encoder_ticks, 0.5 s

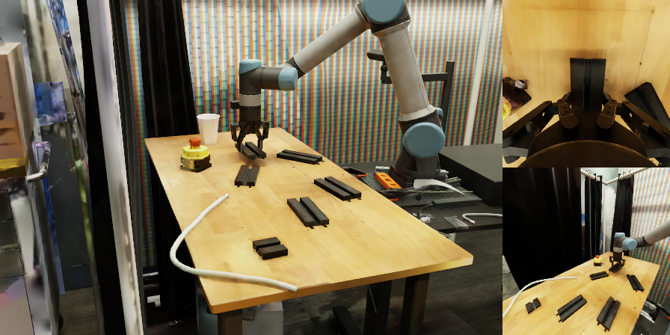R joints -207 -69 106 -128 -90 52, 564 -142 43, 0 0 -100, -98 -19 0, 60. Camera 836 1434 530, -16 -93 -33, -98 17 0
-312,1267,3256,597,1022,2635,60

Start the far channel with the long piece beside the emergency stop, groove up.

-335,1265,3271,585,1025,2741,20
